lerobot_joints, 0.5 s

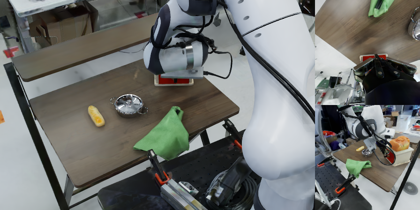R joints 4 46 -9 -112 12 175 10, 664 -90 63, 29 -11 -95, 42 91 2, 0. Camera -317 436 954, 67 -31 -68, -42 -91 0
{"j1.pos": 3.6, "j2.pos": 46.5, "j3.pos": -9.2, "j4.pos": -111.5, "j5.pos": 12.1, "j6.pos": 175.4, "j7.pos": 10.1, "grip.pos": 0}

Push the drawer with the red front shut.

{"j1.pos": 3.9, "j2.pos": 49.0, "j3.pos": -9.9, "j4.pos": -108.1, "j5.pos": 10.8, "j6.pos": 174.2, "j7.pos": 10.5, "grip.pos": 0}
